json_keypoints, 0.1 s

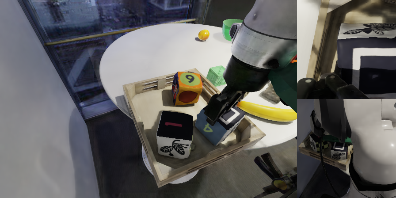R 404 271 64, 1 0 -100, -21 98 0, 74. Camera 274 531 358, 63 -28 -73, -40 -92 1
{"arm": {"points": [402.9, 271.0, 184.0, 413.6, 225.3, 63.9, 394.0, 317.2, 64.0]}}

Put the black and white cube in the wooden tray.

{"arm": {"points": [403.2, 270.9, 183.6, 409.5, 244.8, 63.6, 398.2, 297.4, 63.6]}}
